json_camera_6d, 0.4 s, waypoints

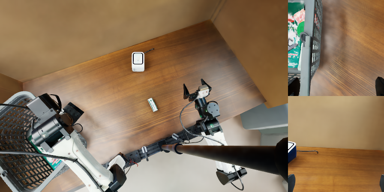R 279 -70 795, -24 -93 29, 96 -26 -4, 101. L -325 95 600, -38 4 92, 61 -74 28, 82. Camera 936, 0 -32 -95
{"right": {"position": [0.279, -0.070, 0.795], "rotation": [-0.109, -0.273, -0.956, 0.965, -0.261, -0.035], "gripper": 0.101}, "left": {"position": [-0.325, 0.095, 0.600], "rotation": [-0.696, -0.670, -0.260, 0.610, -0.742, 0.280], "gripper": 0.082}}

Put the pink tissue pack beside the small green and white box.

{"right": {"position": [0.279, -0.070, 0.795], "rotation": [-0.108, -0.272, -0.956, 0.965, -0.261, -0.035], "gripper": 0.101}, "left": {"position": [-0.470, 0.128, 0.567], "rotation": [-0.722, -0.539, -0.432, 0.451, -0.842, 0.296], "gripper": 0.082}}
